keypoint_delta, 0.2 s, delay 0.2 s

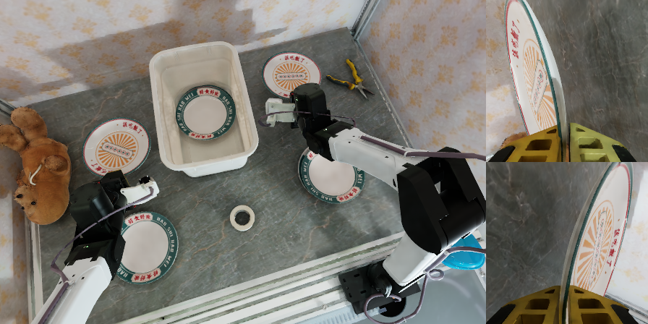R 158 676 409, -7 58 81, -8 -81 58, 5. L -317 661 171, -21 57 80, 13 82 -55, 4. Camera 753, 0 95 30, 100 0 0

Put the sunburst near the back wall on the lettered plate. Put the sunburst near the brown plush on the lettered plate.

R511485436518487510520494503 L528496451466492493466499487
